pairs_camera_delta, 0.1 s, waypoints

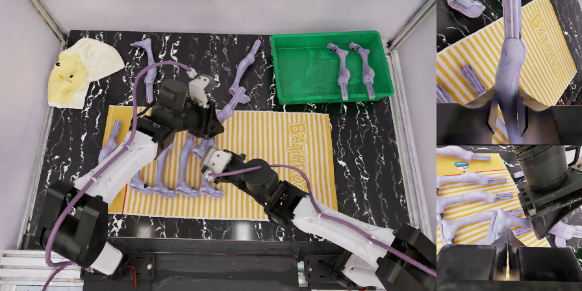R -20 19 783, -77 -47 43, 49 -87 -8, 0. L -2 -55 846, 73 -18 66, 68 36 -64, 25. Camera 911, 1 -31 -95

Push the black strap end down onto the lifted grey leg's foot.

R: position x=-2 y=+1 z=+3 rotation rx=+0.1 ry=+0.3 rz=+0.0 | L: position x=+0 y=-2 z=-1 rotation rx=+0.6 ry=+0.3 rz=+0.1 grip=-25
